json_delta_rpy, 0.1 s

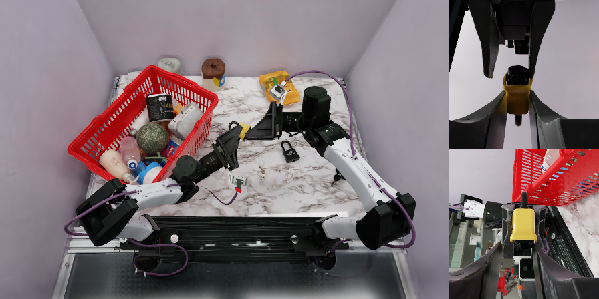R 249 -34 329, 10 98 -15, 40 -18 -90, 38. L 257 -4 320, 42 -84 33, 37 -17 -91, 25. Camera -151 56 973, 47 -2 -88, 0 -100 2

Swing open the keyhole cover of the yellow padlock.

{"left": {"position": {"x": 0.3, "y": 0.2, "z": 0.0}, "grip": 0.00}}
